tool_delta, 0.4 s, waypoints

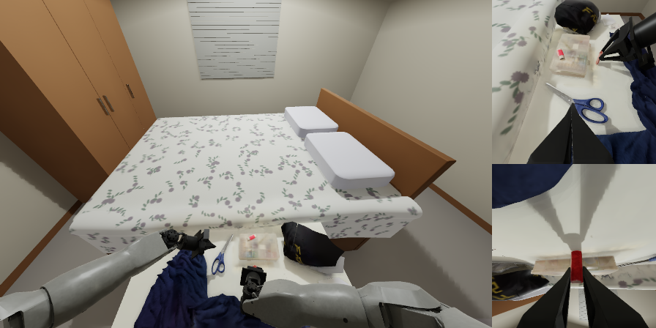R 36 836 237, 12 77 62, -98 -1 19, 19. L -159 775 312, 78 62 11, 14 1 -99, 0. Base. Camera 879, 0 64 77, 100 0 0

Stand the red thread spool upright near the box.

R502499498500501499495 L500500500 B500500500
